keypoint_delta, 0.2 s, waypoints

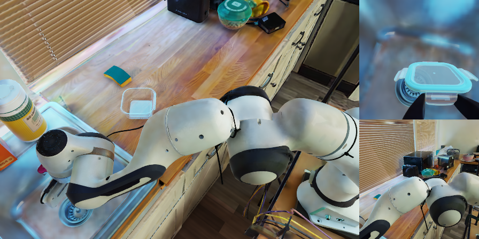R -347 845 316, -16 98 6, 43 2 90, 47. Camera 984, 0 82 57, 100 0 0

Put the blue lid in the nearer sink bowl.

R503548488525503544487500463
